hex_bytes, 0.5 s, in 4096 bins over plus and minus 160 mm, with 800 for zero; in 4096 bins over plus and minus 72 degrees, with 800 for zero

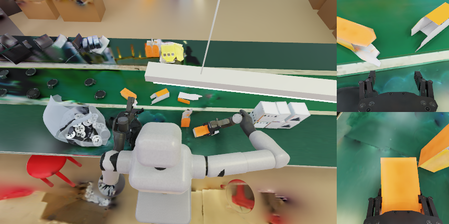R 250 1078 463, -72 69 0, -26 -26 93, 57. L -239 1055 636, 16 58 80, 98 1 -20, 72. Camera 1140, 0 87 50, 100 0 0

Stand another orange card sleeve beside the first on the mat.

8CD90377076C83E62848C800800800800800800000
